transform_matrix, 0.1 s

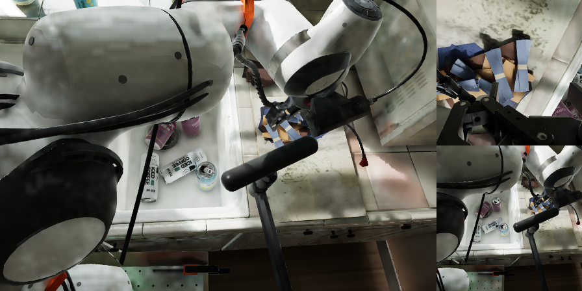R 388 -461 127, 0 -2 -100, -39 92 -2, 86. Camera 29 -212 740, 42 -11 -90, -1 -99 11
matrix: -0.920 -0.391 0.000 0.388 -0.391 0.920 -0.021 -0.461 0.008 -0.020 -1.000 0.127; gripper: 0.086

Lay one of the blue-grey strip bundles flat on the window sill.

matrix: -0.923 -0.385 0.026 0.386 -0.385 0.922 -0.033 -0.460 -0.011 -0.041 -0.999 0.103; gripper: 0.046
